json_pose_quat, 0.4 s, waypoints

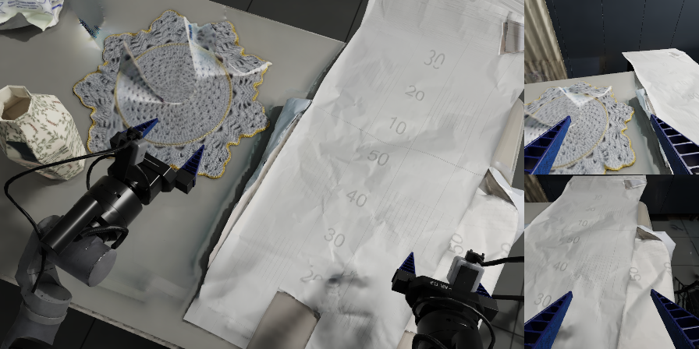R 444 -217 156, 81 13 -57, 14 -99 -3, 103. L 448 311 203, 97 -10 -22, -10 -99 0, 103. Camera 150 -7 1053, 32 16 -93, 43 -90 0
{"right": {"position": [0.444, -0.217, 0.156], "rotation": [0.044, -0.885, -0.056, -0.461], "gripper": 0.103}, "left": {"position": [0.448, 0.311, 0.203], "rotation": [0.030, 0.779, -0.040, 0.625], "gripper": 0.103}}

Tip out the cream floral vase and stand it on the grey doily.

{"left": {"position": [0.359, 0.380, 0.233], "rotation": [-0.002, 0.763, 0.006, 0.647]}}
